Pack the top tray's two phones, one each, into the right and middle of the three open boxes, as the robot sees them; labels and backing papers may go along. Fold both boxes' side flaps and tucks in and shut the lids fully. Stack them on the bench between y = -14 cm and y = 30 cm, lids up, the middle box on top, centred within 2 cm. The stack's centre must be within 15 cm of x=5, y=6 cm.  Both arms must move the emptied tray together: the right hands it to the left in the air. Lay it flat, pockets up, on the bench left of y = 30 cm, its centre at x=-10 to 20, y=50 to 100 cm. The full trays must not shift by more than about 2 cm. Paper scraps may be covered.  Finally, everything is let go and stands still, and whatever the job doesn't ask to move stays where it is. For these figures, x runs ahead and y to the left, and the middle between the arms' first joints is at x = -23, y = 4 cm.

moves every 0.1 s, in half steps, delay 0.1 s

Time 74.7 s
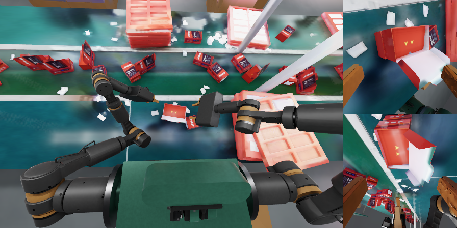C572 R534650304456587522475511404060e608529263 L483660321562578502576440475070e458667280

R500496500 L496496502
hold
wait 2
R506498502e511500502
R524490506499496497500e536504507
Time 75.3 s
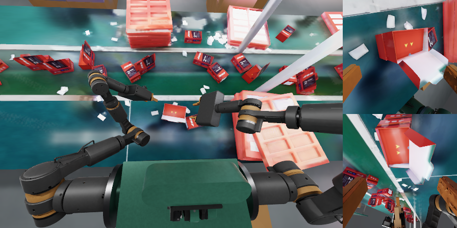C572 R534648305455587522475512404060e611528263 L482659322564577503575439474072e457667281

R550484511497490493500e571508512
R572480514496486495500e603516514
R591478511496484495500e625526510
R605480504493482496500e639538502
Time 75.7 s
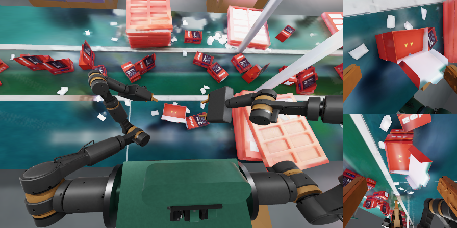C572 R547645306458589516485511402060e628531264 L482659322564577503575439474072e457667281

R612484496492478497500e643550493
R617488488490478501500e640558483
R616494480489478502500e629564474
R605498475491478503500e611564469
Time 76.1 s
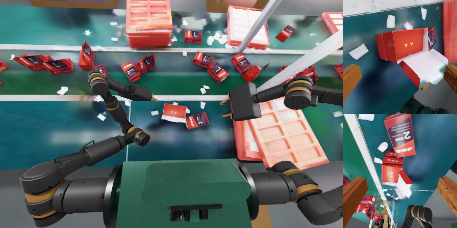C572 R573643304459591502504504400060e657541262 L482659322564577503575439474072e457667281

R584500473491482506500e588558467
R563502476494488506500e563546472
R538502486498492503500e536528481
R512500496e513510494
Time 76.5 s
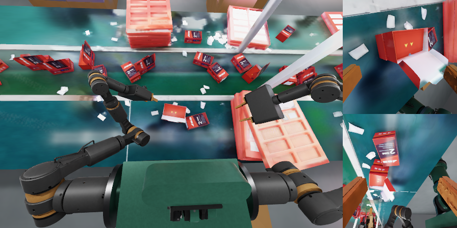C572 R589643299457590492517499401060e674552257 L482659322564577503575439474072e457667281

hold
hold
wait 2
R518504516501500498500e504506500
R566516560510498492500e516518501
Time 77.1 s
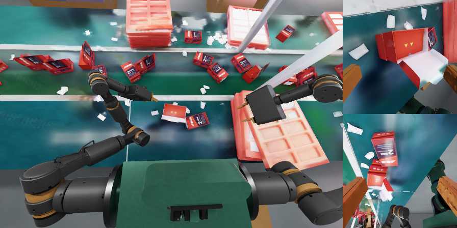C572 R591643299457590492518500402060e676554256 L482659322564577503575439474072e457667281

R629534603518498483500e530534498
R691550617519500474500e540546493
R742562602513502465500e544552488
R767568566505502463500e541552484
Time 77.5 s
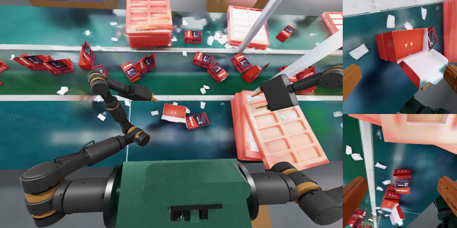C572 R625651321473596503521509403060e682561255 L482659322564577503575439474072e457667281

R758562524498502463500e536546481
R711548494492504468500e527536484
R629530486493504481500e515522491
R546510492497502493500e506508494
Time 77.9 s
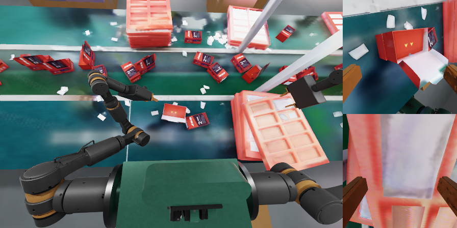C572 R674662326498600502522502402060e689570252 L482659322564577503575439474072e457667281

R507502497
hold
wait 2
R501510498
R503522499
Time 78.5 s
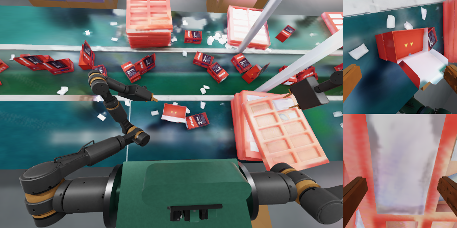C572 R678664325500600501521501402060e690571251 L482659322564577503575439474072e457667281

R503524499
R502522497
R502512497
R501506498
